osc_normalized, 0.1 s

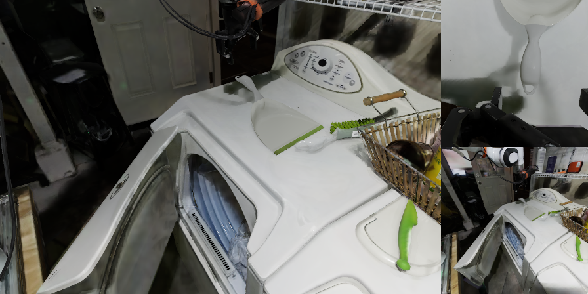R 777 75 181, 25 10 -96, -97 -3 -25, 83. Camera 285 -541 450, 44 67 -61, 82 -57 -3

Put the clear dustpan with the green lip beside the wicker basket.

[0.006, 0.003, -0.018, 0.000, 0.000, 0.000, -1.00]
